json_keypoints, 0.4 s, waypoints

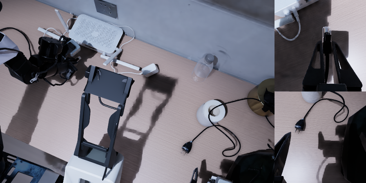R 131 -335 184, 80 -2 -60, -1 -100 3, 101. L 379 236 72, 57 -16 -81, -44 -89 -14, 11. Camera 72 -117 1007, 28 9 -96, 32 -95 0
{"right": {"points": [34.5, -332.1, 256.3, 131.1, -274.5, 182.8, 129.9, -395.5, 186.1]}, "left": {"points": [310.0, 254.9, 168.7, 371.7, 222.2, 69.8, 385.4, 249.9, 74.1]}}

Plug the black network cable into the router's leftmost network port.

{"left": {"points": [315.1, 244.8, 145.7, 393.6, 220.2, 57.8, 398.3, 239.6, 58.8]}}
